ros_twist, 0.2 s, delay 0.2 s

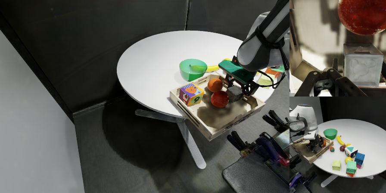R 425 -28 42, 0 -1 -100, 100 -6 0, 72. Camera 145 538 554, 66 -25 -71, -42 -90 -8

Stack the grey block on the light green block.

twist: {linear: {x: -0.001, y: -0.002, z: -0.001}, angular: {x: 0.00, y: 0.00, z: 0.00}}
gripper: {position: 0.068}
